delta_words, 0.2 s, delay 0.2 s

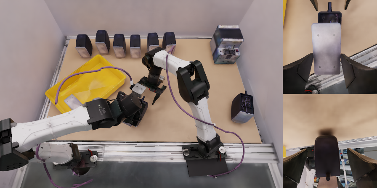R 16 783 392, -20 88 -44, 88 -4 -48, 88. L -55 676 273, 28 77 58, 88 3 -47, 60. Camera 842, -1 88 47, 100 1 0

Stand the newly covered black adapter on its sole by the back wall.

R left 18 up 3 near 23 tipnear 1 tipleft 2 close 10 L right 21 down 17 away 34 cw 1 tipright 1 close 20
